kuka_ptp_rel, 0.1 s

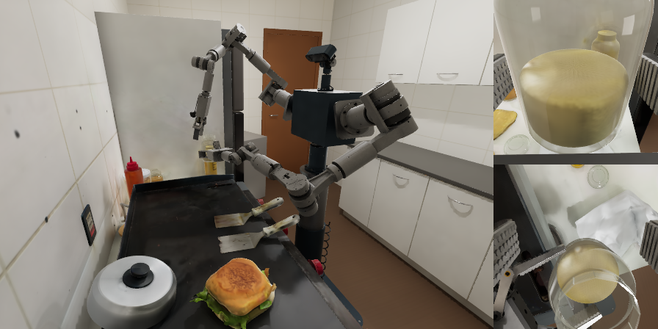R joints 38 69 -36 -74 127 65 78, 499 -206 388, 23 -8 -97, -37 -93 -1, 78. L joints 26 90 -31 -78 -83 15 24, 444 -187 316, 10 -98 -18, -99 -10 1, 78. Camera 660 927 657, -32 -88 -34, -94 34 0

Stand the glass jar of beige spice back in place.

R: PTP_REL {A1 1.13, A2 -0.08, A3 0.12, A4 -0.74, A5 -0.17, A6 0.48, A7 0.97}
R: GRIP(80.5)
L: GRIP(37.6)
